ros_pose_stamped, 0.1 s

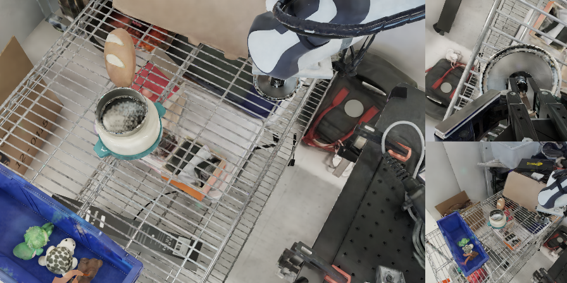R 565 -150 23, -1 1 -100, 87 50 -1, 17. Camera 378 373 866, 23 -35 -91, -83 -55 0
pose: {position: {x: 0.5650, y: -0.1503, z: 0.0227}, orientation: {x: -0.499, y: -0.866, z: 0.000, w: 0.008}}
gripper: {position: 0.0168}

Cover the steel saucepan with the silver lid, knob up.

pose: {position: {x: 0.5673, y: -0.1440, z: 0.1014}, orientation: {x: -0.499, y: -0.867, z: -0.002, w: 0.004}}
gripper: {position: 0.0005}
